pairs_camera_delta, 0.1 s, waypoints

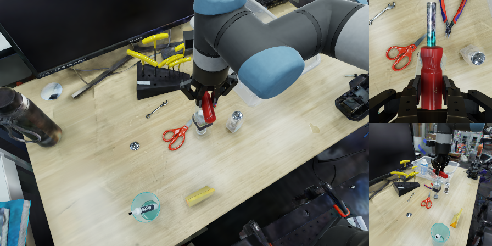R 56 -59 599, 1 45 89, 99 -14 6, 26. Camera 715, -1 -46 -89

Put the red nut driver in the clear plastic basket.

position x=+66 y=-66 z=+33 rotation rx=+0.2 ry=+0.4 rz=+1.1 grip=-26
